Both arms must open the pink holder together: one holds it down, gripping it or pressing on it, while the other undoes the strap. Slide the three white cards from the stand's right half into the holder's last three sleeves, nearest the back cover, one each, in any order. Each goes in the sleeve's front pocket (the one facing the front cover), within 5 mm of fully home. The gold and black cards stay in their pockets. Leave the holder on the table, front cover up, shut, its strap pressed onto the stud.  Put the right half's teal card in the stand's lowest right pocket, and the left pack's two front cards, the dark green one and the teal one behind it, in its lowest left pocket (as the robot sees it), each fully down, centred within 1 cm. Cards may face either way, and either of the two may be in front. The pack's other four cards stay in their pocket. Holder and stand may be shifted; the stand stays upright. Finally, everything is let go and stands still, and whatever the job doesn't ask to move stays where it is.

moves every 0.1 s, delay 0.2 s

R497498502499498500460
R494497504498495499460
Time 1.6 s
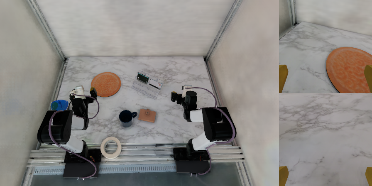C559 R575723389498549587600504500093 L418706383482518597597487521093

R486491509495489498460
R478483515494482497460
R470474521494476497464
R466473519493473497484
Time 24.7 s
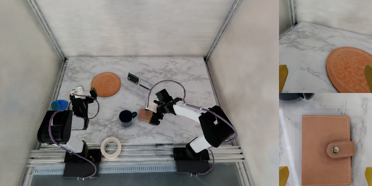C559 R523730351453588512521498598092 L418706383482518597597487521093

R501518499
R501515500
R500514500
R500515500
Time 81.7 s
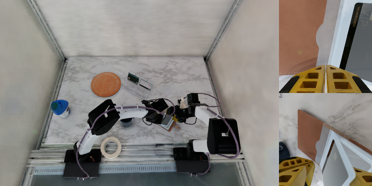C559 R551730348438577517574564478049 L535735342533594508588472462000

R496498498501497502500 L490472493502496499500
R497499498 L489473493502496499500
R499499498 L489472493502497499500
L491472494503497499500
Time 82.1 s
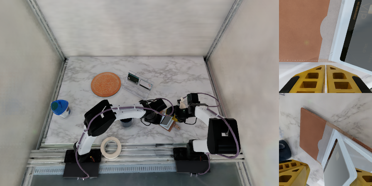C559 R550729348436575516573566481049 L532733341533594508589472464000

L494473496503497499500
L495476496503498499500
L495478496503498500500
L495478497503498499500
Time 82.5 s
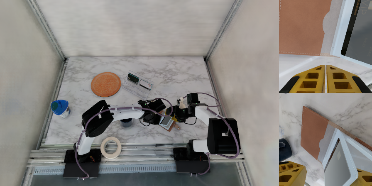C559 R550729348436575516573566482049 L531731340533594509589472465000

L495478497503498499500
L497479498
L498486499
L498495500
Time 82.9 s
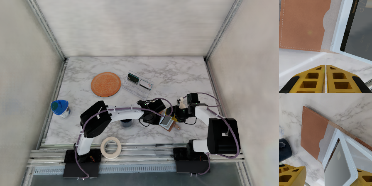C559 R550729348436575516573566482049 L531727339534594511590472465000

hold
hold
hold
hold
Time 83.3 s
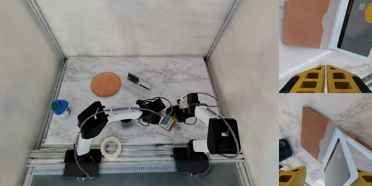C559 R550729348436575516573566482049 L530725339533594512590472466000

hold
L500490501500501500540
L500478501500501500540
L494472514502501501540
L491465528505502499540
L490466533507503498540
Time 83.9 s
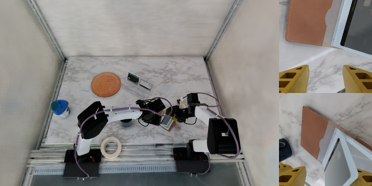C559 R550729348436575516573566482049 L528724338530595510591475466048

L484472541509503500525
L482476543510504501510
L482478545510505501500
L488479535509505500500
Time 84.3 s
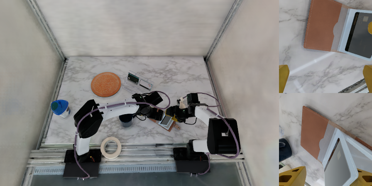C559 R550729348436575516573566482049 L523718348530594515591477465092

L489477536509505499500
L489477538510505499500
L486475544511505499500
L489477538510504499500
